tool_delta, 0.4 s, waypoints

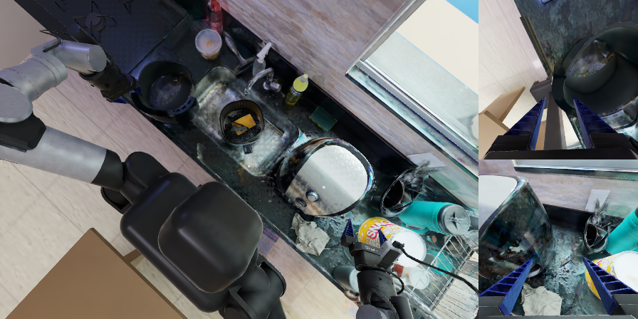R 426 757 -130, 25 57 78, 95 3 -33, 103. L -406 840 348, 6 100 3, 86 -7 50, 60. Camera 1153, 1 99 12, 100 -1 0

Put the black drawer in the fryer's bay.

L497502601500500500501
